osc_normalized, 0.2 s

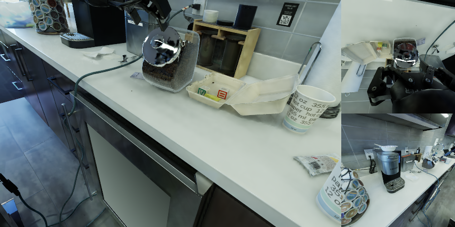R 561 -279 216, 63 8 -77, -11 99 1, 88. Camera 202 -666 297, 64 52 -56, 67 -74 9

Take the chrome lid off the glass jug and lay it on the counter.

[-0.003, -0.002, 0.003, 0.000, 0.000, 0.000, -1.00]
